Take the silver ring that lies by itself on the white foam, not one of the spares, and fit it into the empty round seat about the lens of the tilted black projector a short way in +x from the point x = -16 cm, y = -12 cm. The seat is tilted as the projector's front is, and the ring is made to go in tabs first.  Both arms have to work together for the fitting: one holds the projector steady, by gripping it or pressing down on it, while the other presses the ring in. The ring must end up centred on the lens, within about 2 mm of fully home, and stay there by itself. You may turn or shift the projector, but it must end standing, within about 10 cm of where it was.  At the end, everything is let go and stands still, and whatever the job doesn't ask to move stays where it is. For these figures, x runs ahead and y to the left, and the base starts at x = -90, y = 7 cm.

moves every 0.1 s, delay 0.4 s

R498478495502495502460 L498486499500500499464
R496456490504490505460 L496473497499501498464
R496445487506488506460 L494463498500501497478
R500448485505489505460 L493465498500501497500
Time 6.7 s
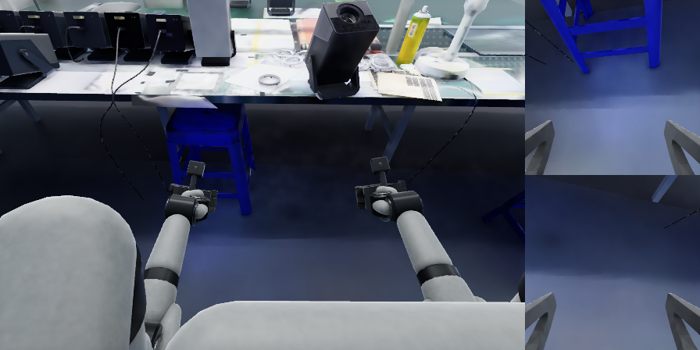C546 R587655382517567572597477499089e575602264 L446659381488568573598520497089e454603264

R497452482504488505460 L496466497499501497500
R495450483504488505476 L497468496499501497500
R496449484504488505500 L496466497500501497500
R494449485504488505500 L496466497499501497500
R495449485505488505500 L496465497499502497500
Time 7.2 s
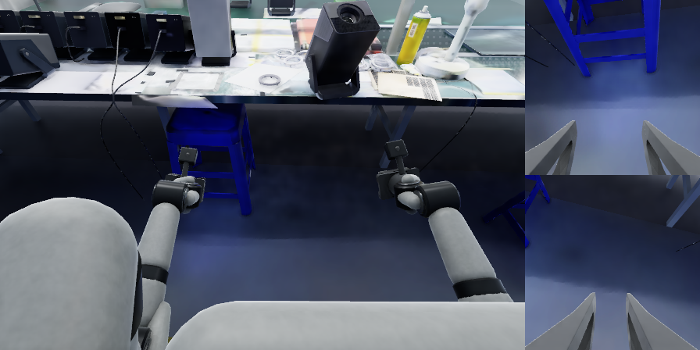C546 R584631377496560580598486515004e584601255 L444644380491568572599516497053e451603263

R494449485505488506500 L496463498500502496500
R494449484504488506500 L495463498500501497500
R493449484504487505500 L497464498500501497500
R493448485505487505500 L498463498500502497500
R493447485505488505500 L497462498500502497500
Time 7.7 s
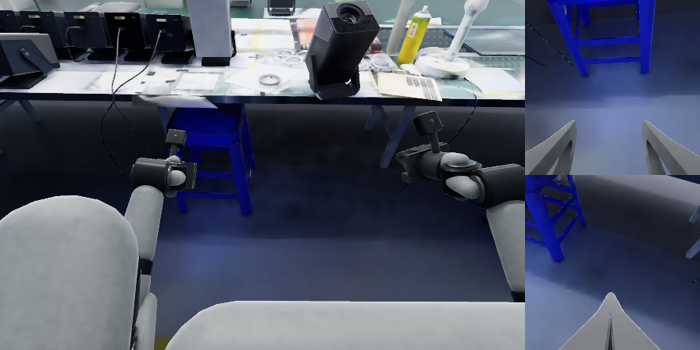C546 R583603370475551582594493534000e593598249 L441627378496570572599511496053e447601263

R492446486505488505500e515485504 L497463498500502497500
R492443487506487505500e516483507 L498463498500502497500
R494444486505487505500 L497463498500501497500
R494445486505488505500 L497462498500501497500
R495445487505488505500 L498462498500502497500
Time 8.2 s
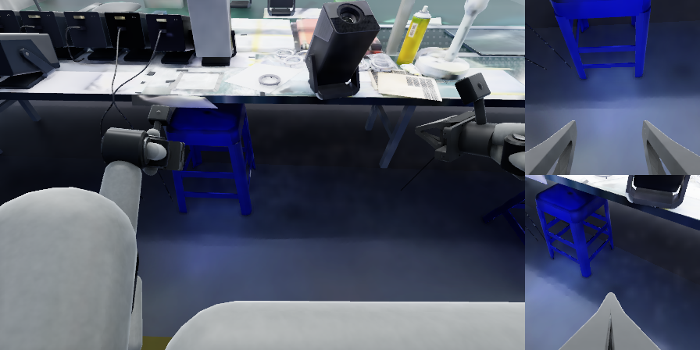C546 R581577363453540579586499552000e598593249 L439611376500570571600506495053e443597267

R495445486505488506500 L498462498500502497500
R498466492503493503500 L499476499
R499488497e506493501 L495491499
L498503498
L499504498
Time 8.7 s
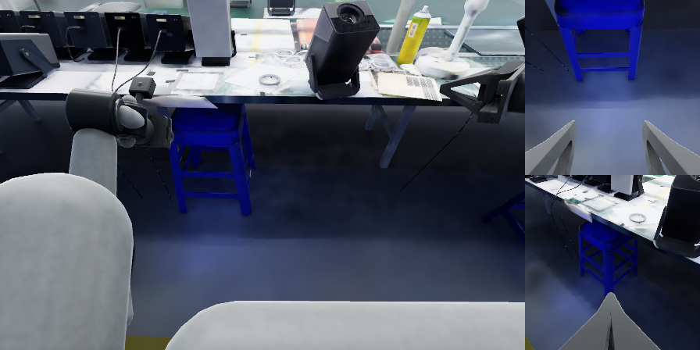C546 R578550356434528569572500569000e604586253 L438593375507570571600498492053e440592273

L499503498
L499502498
L499502499
hold
hold
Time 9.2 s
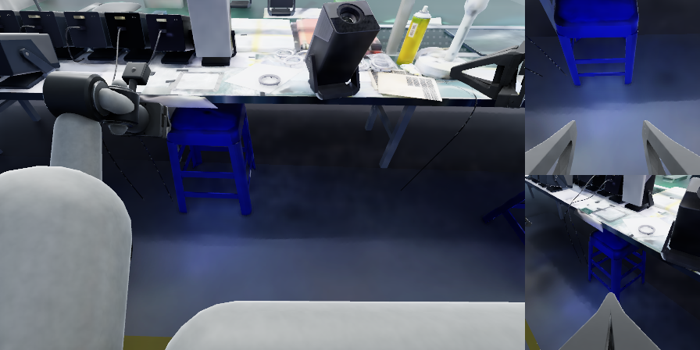C546 R577547355432528567570500571000e605583255 L437590376506570572600500493053e437589274

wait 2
Le488493496
Le476485492
L496499500e470479490
L497501499e475476488
L493500501e481473487
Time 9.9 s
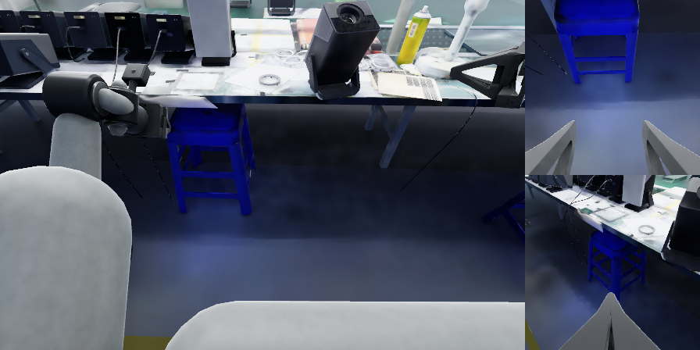C546 R577547355431527567570500571000e605583254 L438591375507571570600499492053e435588273

L490500501500497502500e482467486
R500497500 L492499500500497501500e482463486
R499498500 L495499498e483462486
R498501500 L496501498e484463488
R498501499 L498503498e485463489
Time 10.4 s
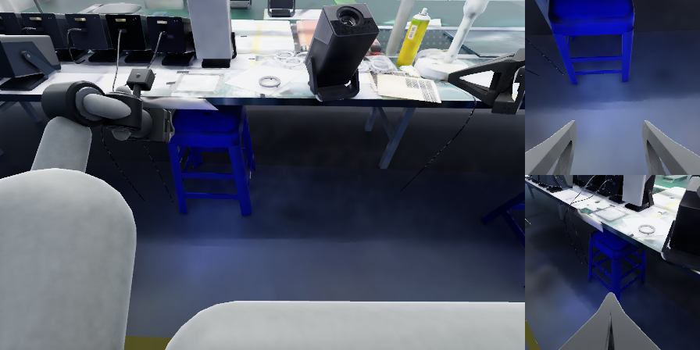C546 R578551355432527568571500571000e605585252 L438594376507570571600500491053e427583269

R499502499 L498503499e486462491
R499504499 L498504499e487461492
R500503499 L498503499e487460494
R500503499 L499503498e487459495
R500503500 L498503498e488458497
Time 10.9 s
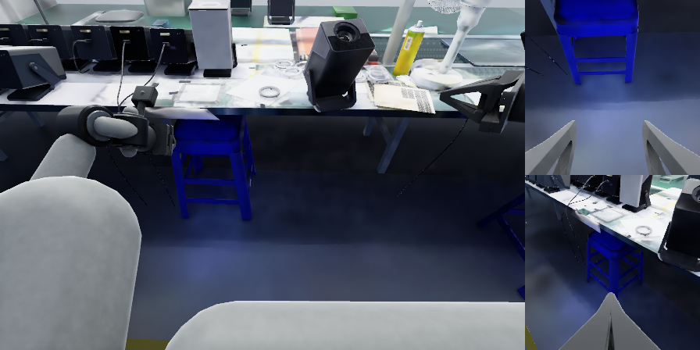C546 R578560356432527568571500570000e603589247 L437604375506570571600500492053e422579265

R500504500 L498503499e488456500
R501503500 L498503499e489454502
R502504500 L497499500e489452505
R501504500 L496500500
R500503500 L495502499
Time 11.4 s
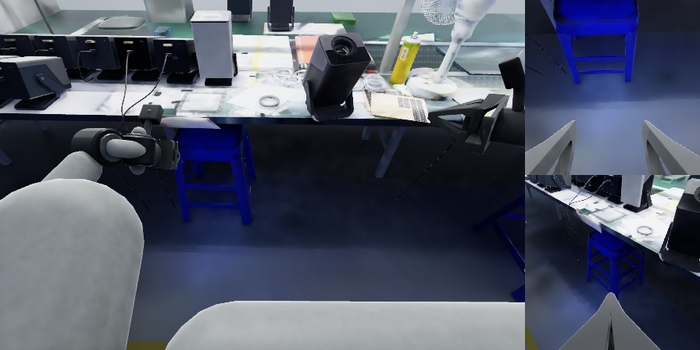C546 R577570355432527568571499571000e600592243 L438615375506571570600499492053e417574263

R500505500 L498507498
R500506500 L499508498
R500504500 L500507498
hold
hold
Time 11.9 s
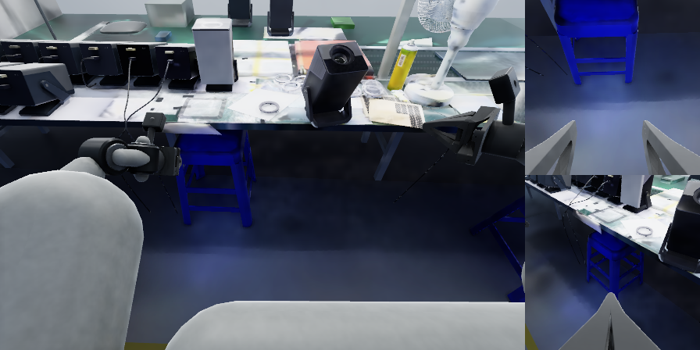C546 R578575355432527568571499571000e599593241 L437618376505570571600500493053e415568264

hold
hold
hold
hold
hold
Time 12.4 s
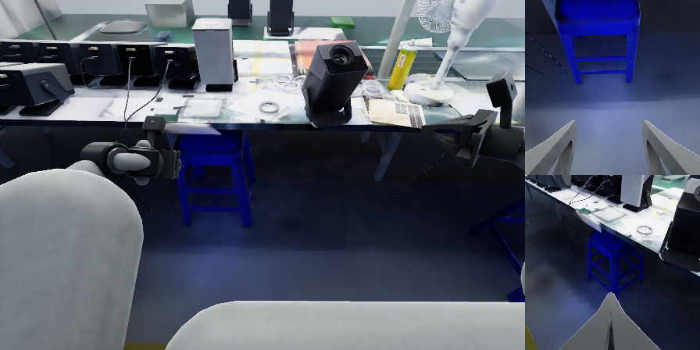C546 R578576355432527568571500571000e599593240 L437620375505570571600500493053e414567264

B504497500
B508495500
B513492500
B516490500
B517490500
B517490500
B517490500
B517490500
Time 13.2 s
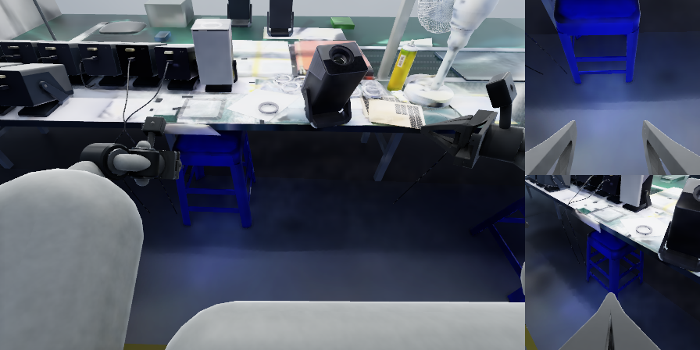C546 R578576355432527568571500571000e599593240 L437620375505570571600500493053e414567264

B517489500
B517489500
B517489500
B517490500
B517490500
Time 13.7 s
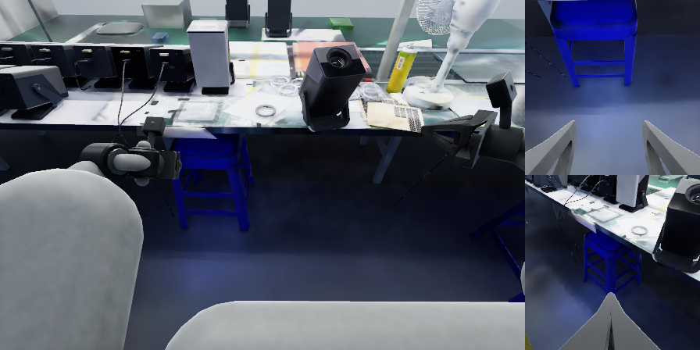C546 R578576355432528568571500571000e599593240 L437620375505570571600500493053e414567264

B516490500
B516490500
B516489500
B517489500
B517489500
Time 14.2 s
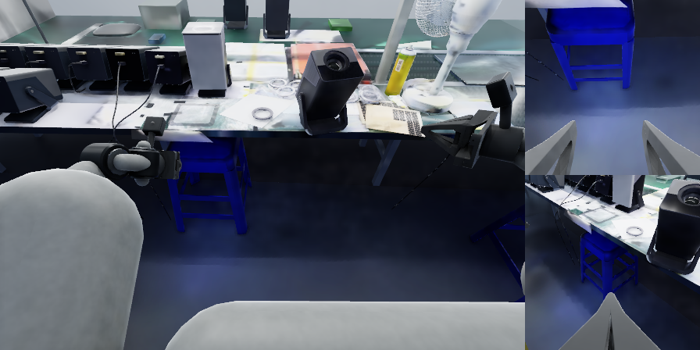C546 R578576355432528568571500571000e599593240 L437620375505570571600500493053e414567264

B517490500
B517490500
B517490500
B517490500
B517489500
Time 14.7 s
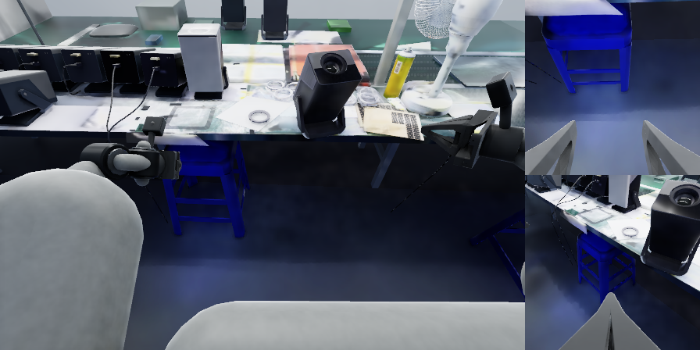C546 R578576355432528568571500571000e599593240 L437620375505570571600500493053e414567264

B517489500
B517489500
B517490500
B517490500
B517490500
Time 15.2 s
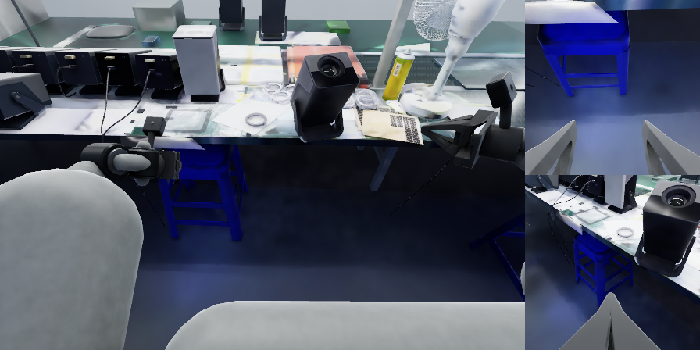C546 R578576355432528568571500571000e599593240 L437620375505570571600500493053e414567264

B517490500
B517489500
B517489500
B516489500
B516490500
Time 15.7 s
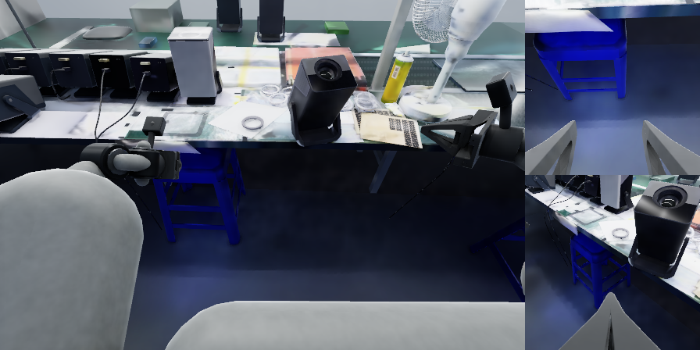C546 R578576355432528568571500571000e599593240 L437620375505570571600500493053e414567264

B517490500
B517490500
B517490500
B517489500
B517489500
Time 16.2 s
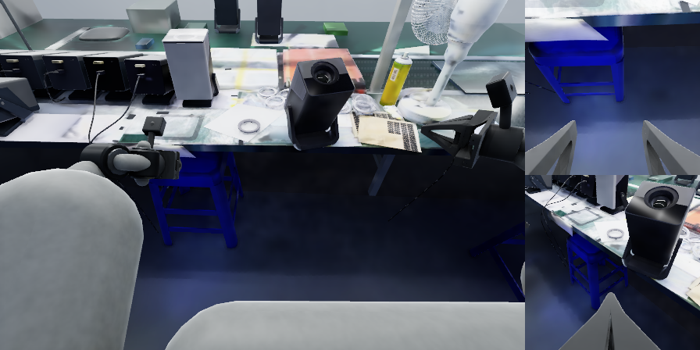C546 R578576355432528568571500571000e599593240 L437620375505570571600500493053e414567264

B517489500
B517490500
B517490500
B517490500
B517490500
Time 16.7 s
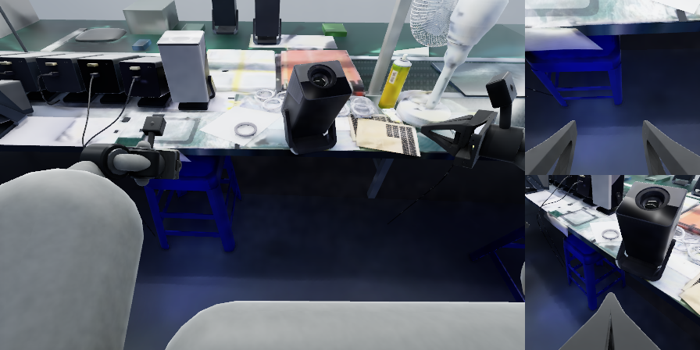C546 R578576355432528568571500571000e599593240 L437620375505570571600500493053e414567264

B517490500
B517489500
B516489500
B516489500
B516490500
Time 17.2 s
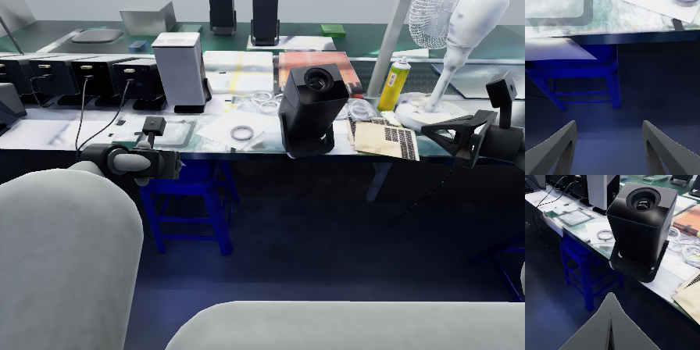C546 R578576355432528568571500571000e599593240 L437620375505570571600500493053e414567264

B517490500
B517490500
B517490500
B517489500
B517489500
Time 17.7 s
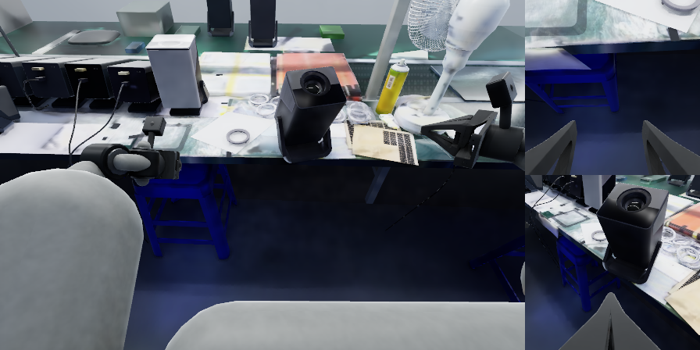C546 R578576355432528568571500571000e599593240 L437620375505570571600500493053e414567264

B517489500
B517490500
B517490500
B517490500
B517490500
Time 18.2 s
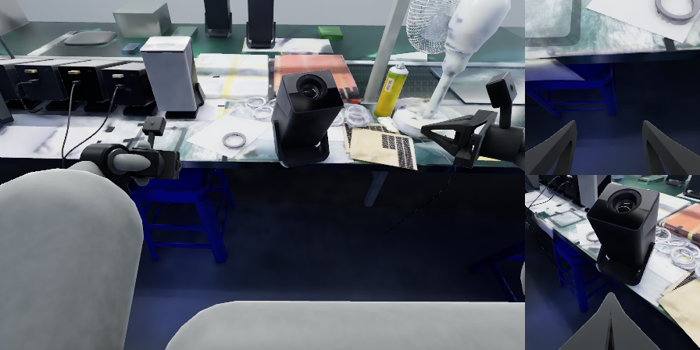C546 R578576355432528568571500571000e599593240 L437620375505570571600500493053e414567264

B517489500
B517489500
B517489500
B517490500
B517490500
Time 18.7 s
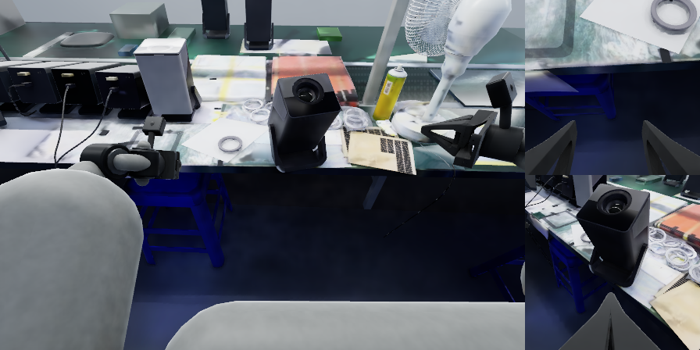C546 R578576355432528568571500571000e599593240 L437620375505570571600500493053e414567264

B516490500
B516490500
B516490500
B517489500
B517489500
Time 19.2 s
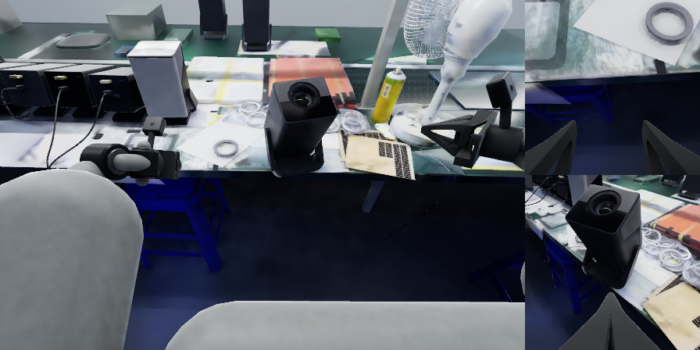C546 R578576355432528568571500571000e599593240 L437620375505570571600500493053e414567264

B517489500
B517490500
B517490500
B517490500
B517490500
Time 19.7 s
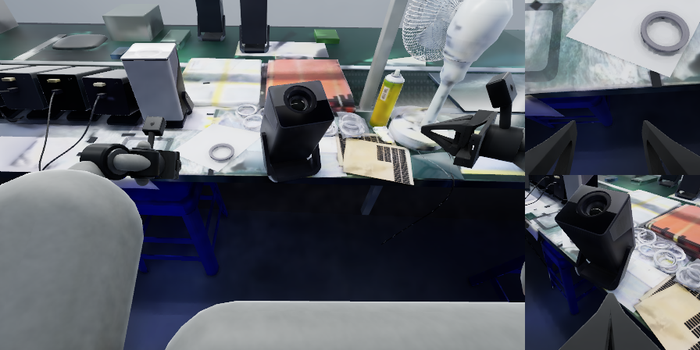C546 R578576355432528568571500571000e599593240 L437620375505570571600500493053e414567264

B517489500
B517489500
B517489500
B517490500
B517490500
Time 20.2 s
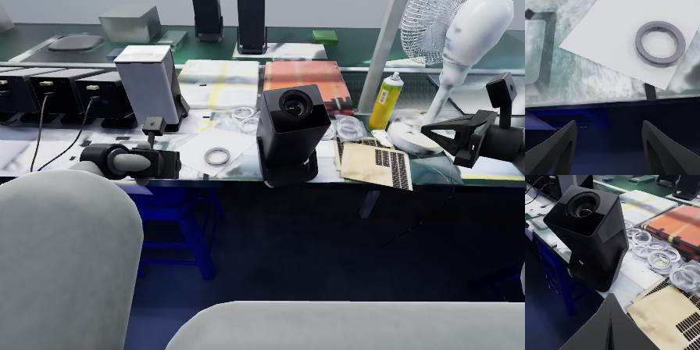C546 R578576355432528568571500571000e599593240 L437620375505570571600500493053e414567264

B516490500
B516490500
B516489500
B517489500
B517489500
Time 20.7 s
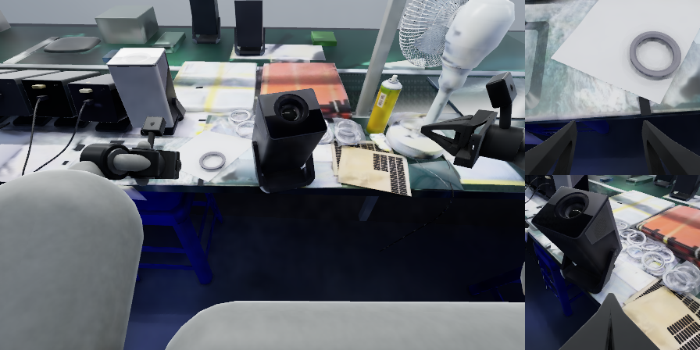C546 R578576355432528568571500571000e599593240 L437620375505570571600500493053e414567264

B517490500
B517490500
B517490500
B517490500
B517489500
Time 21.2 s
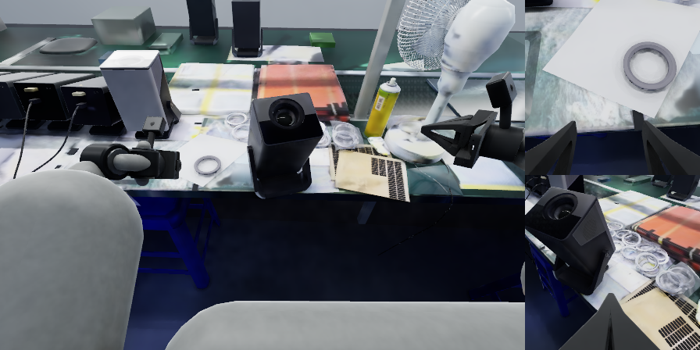C546 R578576355432528568571500571000e599593240 L437620375505570571600500493053e414567264

B517489500
B517489500
B517490500
B517490500
B517490500
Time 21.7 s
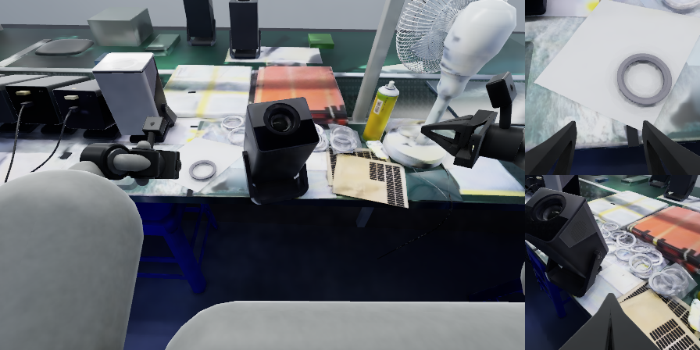C546 R578576355432528568571500571000e599593240 L437620375505570571600500493053e414567264

B512492500
B508494500
B504497500
hold
hold
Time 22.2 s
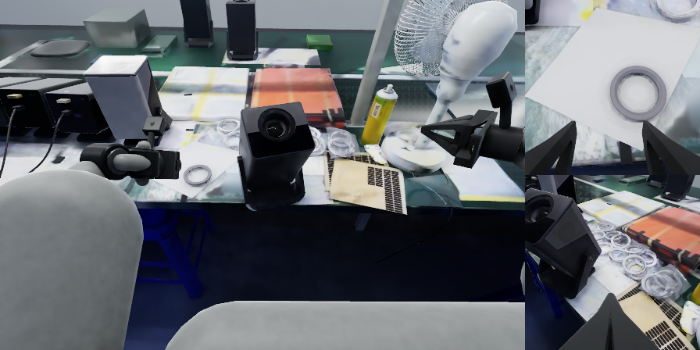C546 R578576355432528568571500571000e599593239 L437620375505570571600500493053e414567264

hold
L502504509496507501500
L504509518493514503500
L504509526492517503500
L507505528493517502500
L507506528493517502500
L507507527492517502500
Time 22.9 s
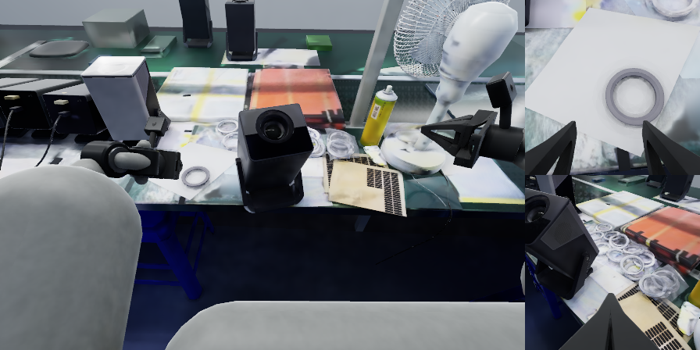C546 R578576355432528568571500571000e599593240 L437624378510575566599501484053e416565269

L507513522493514502500
L507514518496510501500
L508516512498508501500
L506512505498505500500
L504510502
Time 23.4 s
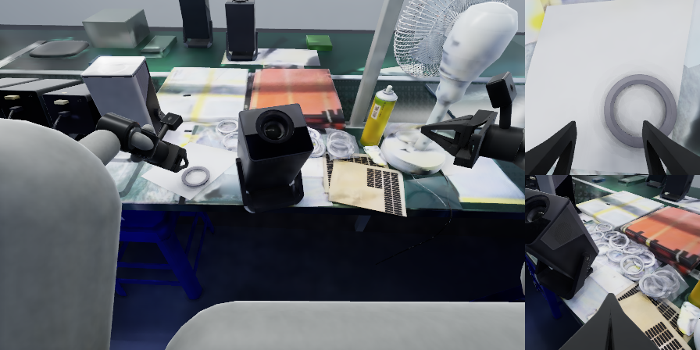C546 R578576355432528568571500571000e599593240 L438630389523584549590501457053e425561283

L502508502
L501510500
L502509500
L500509499
L500508499
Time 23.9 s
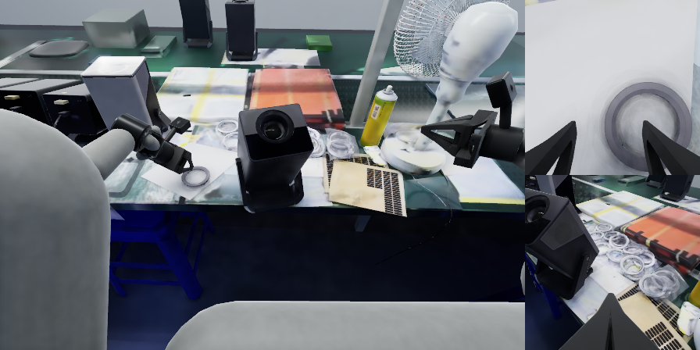C546 R578576355432528568571500571000e599593240 L440637392526585546587500451053e431561290

L500508500
L500508500
L500506500
L500503499
hold
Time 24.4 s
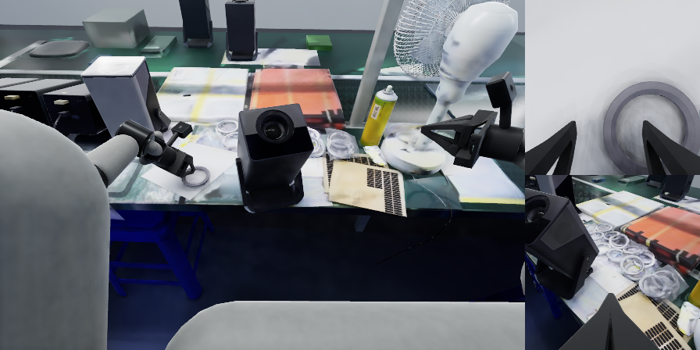C546 R578576355432528568571500571000e599593240 L440641392526585546587501450053e433563291

hold
hold
L500501500
L500502500
L501502501500499500460
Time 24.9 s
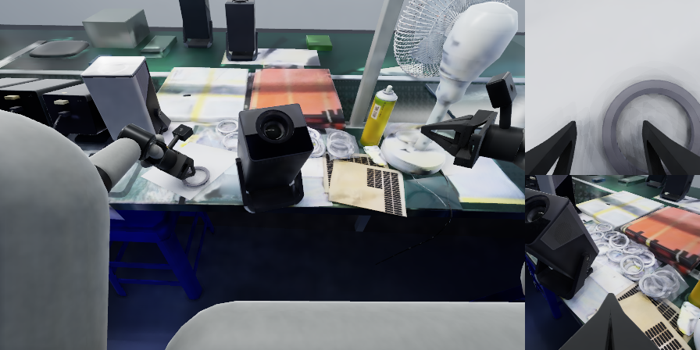C546 R578576355432528568571500571000e599593240 L440642392526585546587500450053e434564291

L500501500500499500460
L499500500500499500461
L499500500500500500481
L499499500500500500490
L498500500500499501490
L499500500500499501490
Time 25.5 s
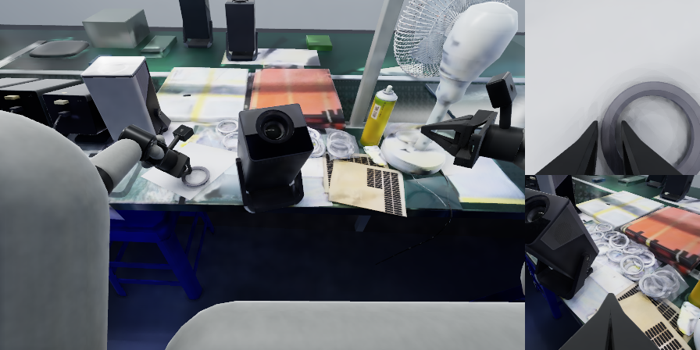C546 R578576355432528568571500571000e599593240 L440643392526585546587500450011e434564291

L495485502501501501490
L492470503502503501490
L488463503502503501490
L489460503502505502490
Re505494496 L493462501502507502490
Re506494496 L496464500503507502490
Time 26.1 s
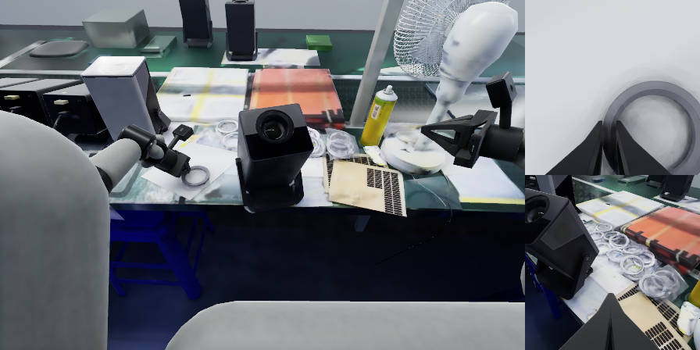C546 R578576355432528568571500571000e599593240 L439639393526585547586501449011e432562290

L502463498503506502490
L510464495502507502490
L515464494502507501490
L514463494503506501490
L512464493502506502490
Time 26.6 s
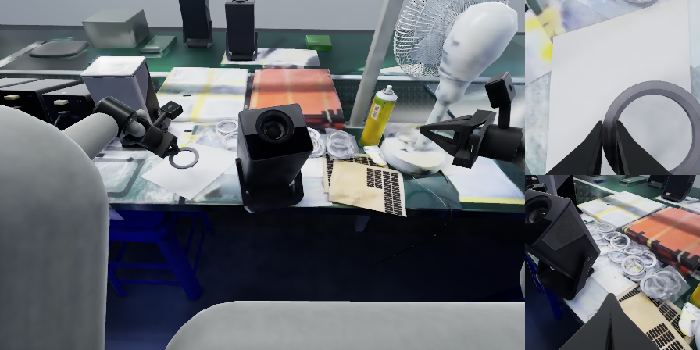C546 R577576355432527568570500571000e600592240 L435621394527583549581508442011e425554287

Re507493496 L512465494502506503490
Re507493495 L512464495503506503490
L514464494502506502490
L514465492502506502490
R490499500503499500500 L514465492502506502490
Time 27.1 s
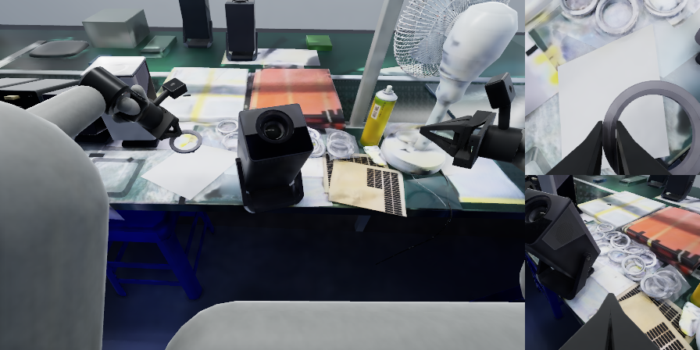C546 R577576355431527568570501571000e601592239 L442604392529581550574514434011e420545283

R479500500505497500500 L515465493502507502490
R471501500505496500500e502498496 L514466493501507502490
R469501499505495500500e503497497 L516466492502507502490
R470501499505495500500 L516466492502506502490
R469501499505495500500 L517467491502506502490
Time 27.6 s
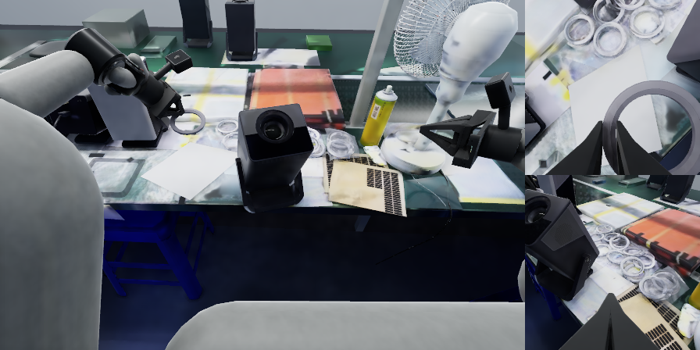C546 R575576356431525568569498572000e602591238 L449586391531579552566521428011e418537281

R471501500505496499500 L522471490502507502490
R471500499505496499500 L527474488502508502490
R471499499505496499500e507493503 L529478487502508502490
R471498500506495499500e508492505 L532485486502507502490
R470498500506495499500 L534491485502507502490
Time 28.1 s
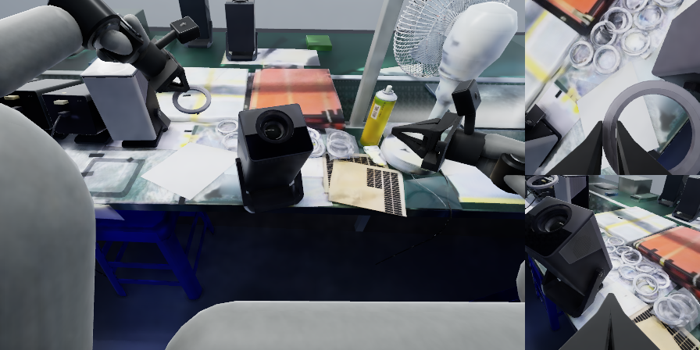C546 R561577356426519564564492576000e601591238 L456569388534578553558528423011e417530279

R471498500506495499500 L536495485502506502490
R472497500506496499500 L535500486502505502490
R472497500506496499500 L538503486502506502490
R471497499506496499500e507492511 L539508485501506502490
R471496500506495499500e507491513 L538508486502505502490
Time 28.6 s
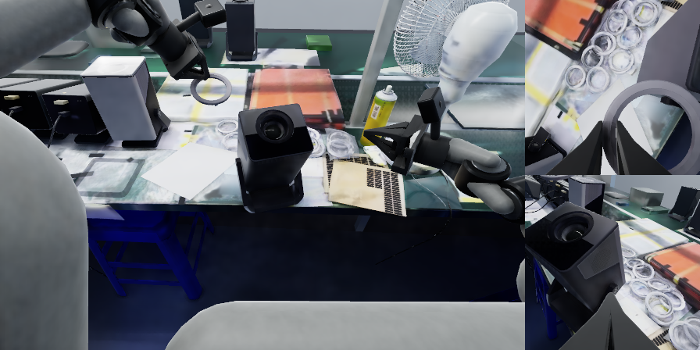C546 R547579356421514560559485580000e603590240 L471562382537577553547533418011e418527279

R473498500506495499500 L538507487503505502490
R476498501505496499500 L535507487502505501490
R486499502503499500500 L523505491501504501490
R489496502504499500500 L518504493501503501490
R488498501503499500500e504493509 L516505493
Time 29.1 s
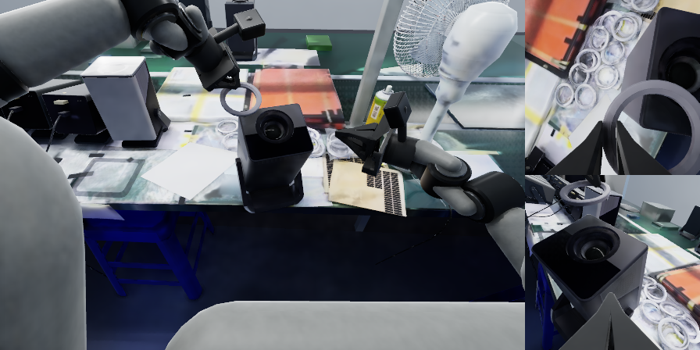C546 R532578355417509554551476583000e603589245 L489565376539576552539538416011e420529282

R487499501502498500500e505491509 L519505492501503501490
R491499501 L517503493501503501490
R493499501502499499500 L512503495
R494500500 L511502495501501501490
R495499501502500500500 L510502495
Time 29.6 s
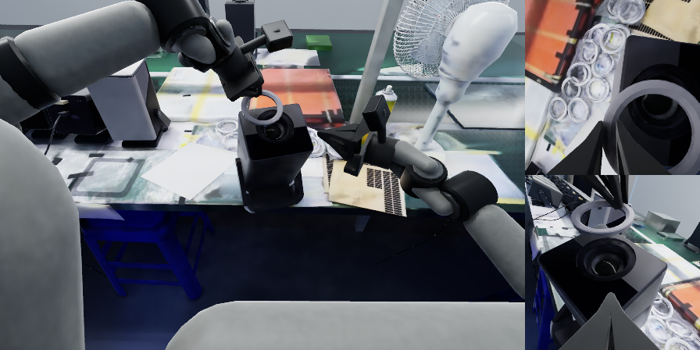C546 R525578355415507552549473583000e603589249 L498567373541575552535539415010e423531285

R494498501e505492506 L510502495501502501490
R494499501502499501500e506490507 L509502496
R495499500 L509502496
L507501497
L504501497
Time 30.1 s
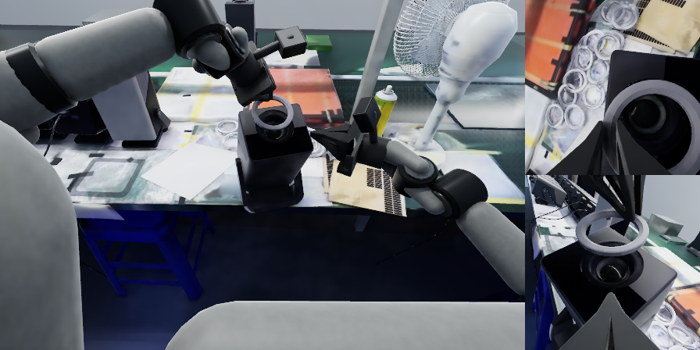C546 R522578355415506552548470583000e603588251 L502568372541575552533540415010e424532287

L502500498
L501500498
L501500498
L501501497
hold
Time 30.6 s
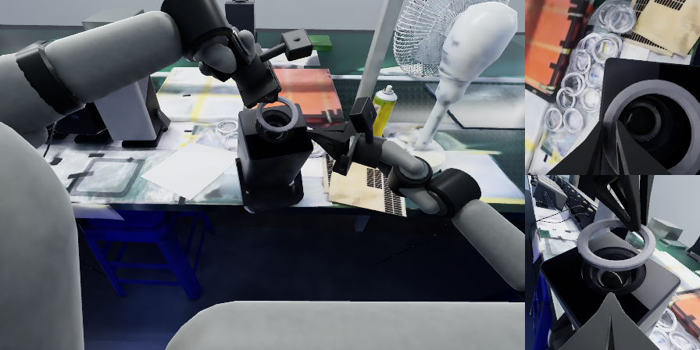C546 R521578356414505551547469583000e604587252 L504569371541575552533541415010e425533288

hold
hold
hold
R500504503 L500502501
R499509506500500499500 L500504502
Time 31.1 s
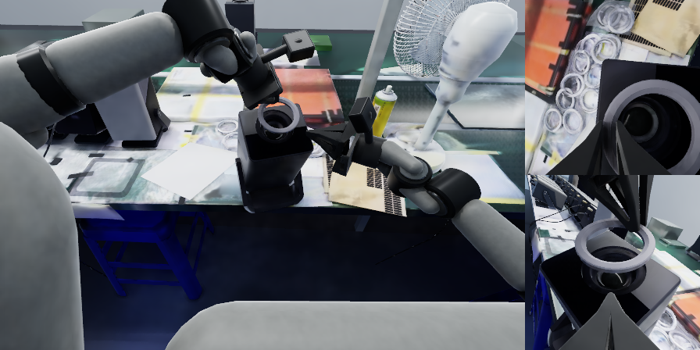C546 R521579356414505551547469583000e604587253 L505569371541575552532541415010e425533288

R500514509 L499505503501501500490
R499511508 L499506504
R499506505e501496505 L498505503
R499504503e503494505 L497505503
R501502503 L498506503
R502505503 L498508504
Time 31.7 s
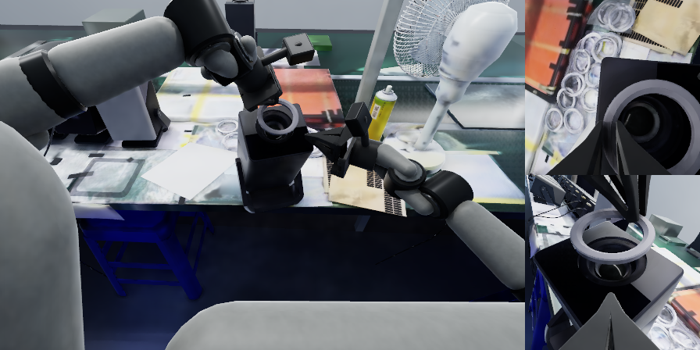C546 R521583358415506552548469582000e603587254 L505570371541575552531542415010e425534288

R501508500 L498508504
R501505500 L499504503
R502506499 L501504502
R502509499e503496499 L500506503
R502509499e504495500 L500505502
